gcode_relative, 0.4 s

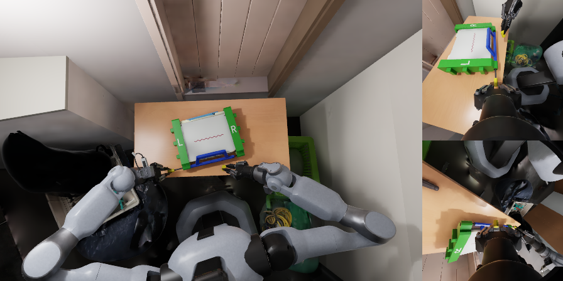R 316 -151 80, 35 60 -72, -49 77 40, 19. L 380 94 50, -4 -51 -86, -100 8 0, 14. Camera 284 -81 1363, 13 -4 -99, -31 -95 0

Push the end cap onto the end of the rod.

T1 G91 G1 X-0.2 Y-35.9 Z2.6 A2.6 B17.9 C-17.4 S0.0
T2 G91 G1 X0.0 Y0.0 Z0.0 A0.0 B0.0 C0.0 S0.0
